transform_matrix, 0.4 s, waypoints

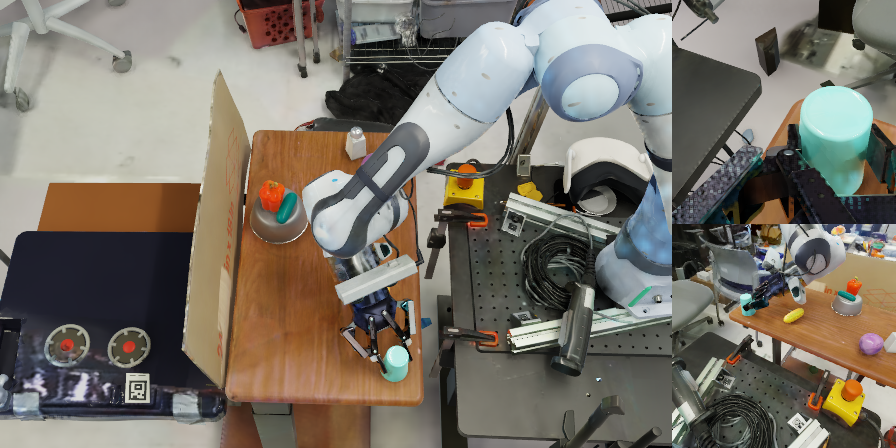R 449 224 38, -44 71 -56, 86 50 -4, 45. Camera 517 695 1250, 4 -52 -85, -100 -8 0
matrix: -0.249 0.863 -0.439 0.449 0.498 0.503 0.706 0.224 0.830 -0.043 -0.555 0.038; gripper: 0.045

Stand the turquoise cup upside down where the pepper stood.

matrix: -0.247 0.862 -0.442 0.461 0.436 0.506 0.744 0.232 0.866 -0.009 -0.501 0.051; gripper: 0.004
